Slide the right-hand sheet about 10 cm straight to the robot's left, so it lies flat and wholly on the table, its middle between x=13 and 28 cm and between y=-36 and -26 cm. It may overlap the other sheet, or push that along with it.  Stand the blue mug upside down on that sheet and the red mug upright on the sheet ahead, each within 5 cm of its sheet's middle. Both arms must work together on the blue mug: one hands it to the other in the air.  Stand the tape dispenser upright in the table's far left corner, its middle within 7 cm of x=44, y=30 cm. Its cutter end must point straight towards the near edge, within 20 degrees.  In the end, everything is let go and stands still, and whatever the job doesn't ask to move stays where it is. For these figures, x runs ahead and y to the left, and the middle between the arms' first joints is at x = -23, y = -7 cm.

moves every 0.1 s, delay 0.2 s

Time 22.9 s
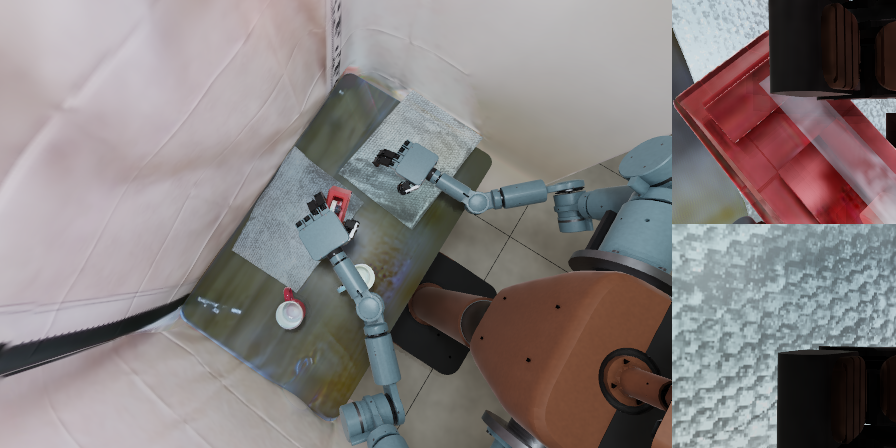C582 R550760328504600494549493413092e662717304 L497722288524596514420512559067e531701169

L493495501
L498499500
hold
hold
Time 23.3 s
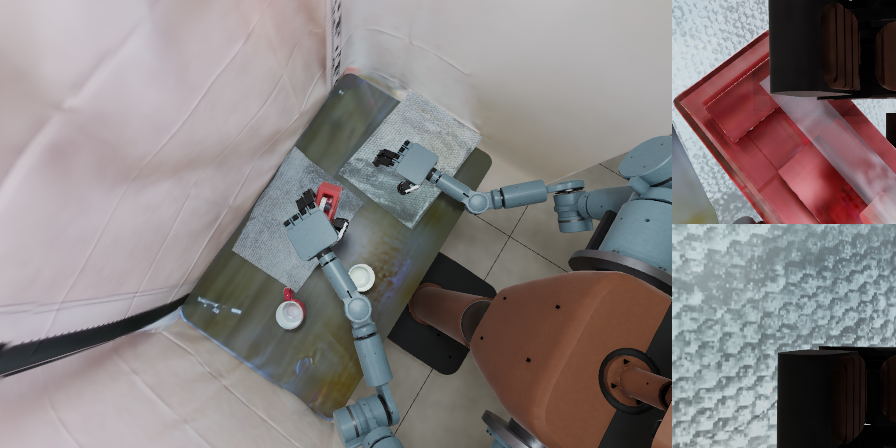C582 R550760328504600494549493413092e662717304 L493719288524596516420510559067e529700170

hold
L486503496499496500490e499499501
L449512484497484499490e496496503
L408524463494471498490e493493506
L387534437490462496490e491490508
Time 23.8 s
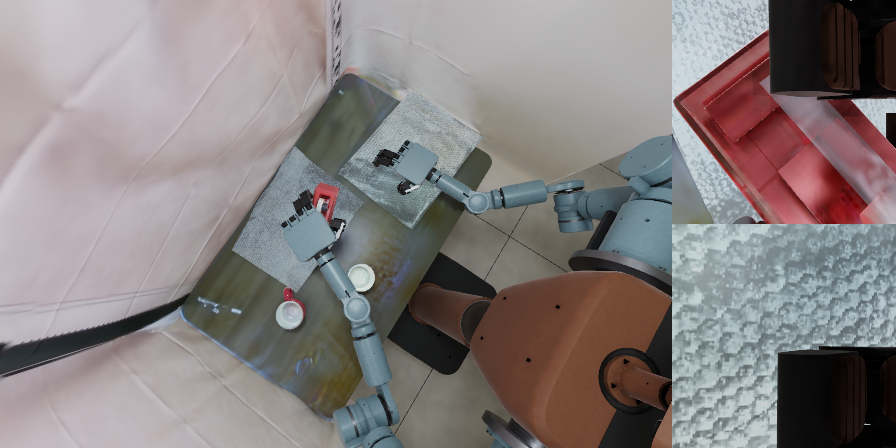C582 R550760328504600494549493413092e662717304 L484721286523596518415512551067e528699171

L387540413488456494490e488487509
L403543396488455493490e487486509
L430541393488459493490e488487507
L457536402488465493490e488487507
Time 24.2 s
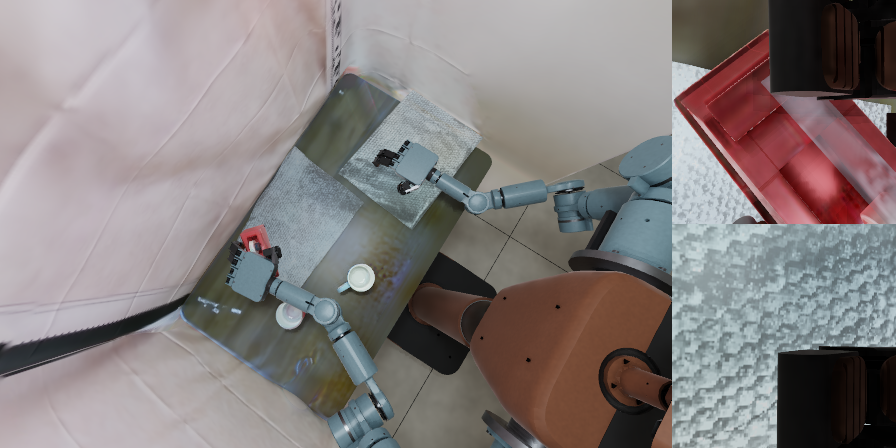C582 R550760328504600494549493413092e662717304 L437738249521597515403523487066e523694174

L480527425491474493490e491490504
L492514457495485496490e495494503
L498504486498495499490e498498501
hold
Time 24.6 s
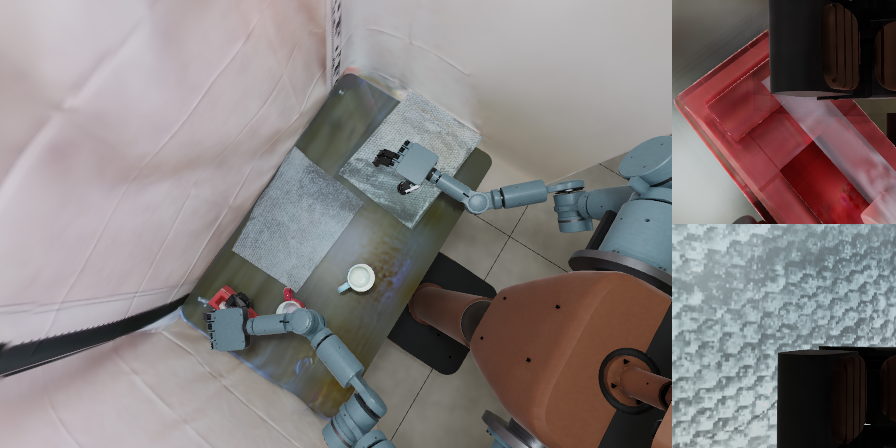C582 R550760328504600494549493413092e662717304 L425750215524597510419526447066e519690176

hold
hold
hold
L500503500
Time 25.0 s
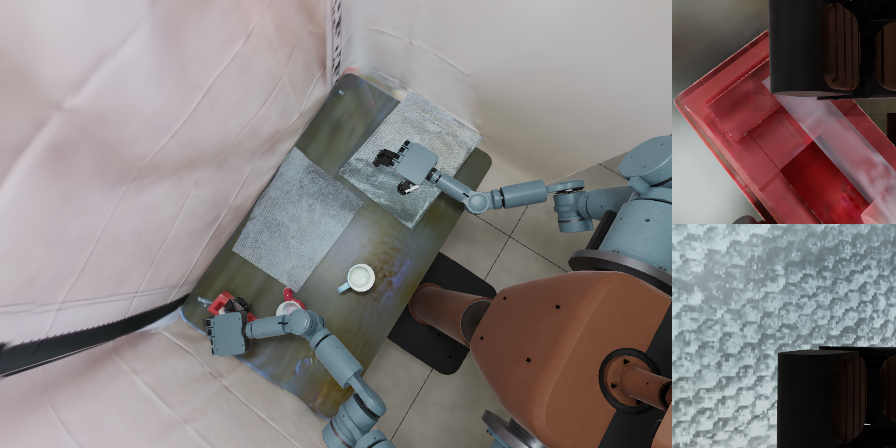C582 R550760328504600494549493413092e662717304 L425750215524597510420526446066e519689176

L499507500
L499506500
L500505499e498498500
L500504500e499500499
L500504500
